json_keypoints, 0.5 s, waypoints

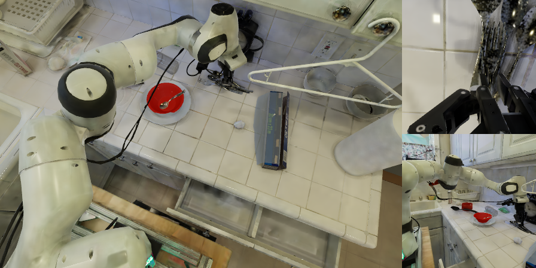R 729 -64 25, 2 -18 -98, 99 12 -1, 18. Camera 166 -173 811, 35 15 -93, 40 -92 0
{"arm": {"points": [726.7, -42.2, 143.5, 709.7, -65.8, 25.6, 747.6, -61.3, 25.4]}}

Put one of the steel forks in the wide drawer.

{"arm": {"points": [725.0, -43.0, 145.6, 707.9, -65.8, 27.5, 745.9, -61.5, 27.4]}}
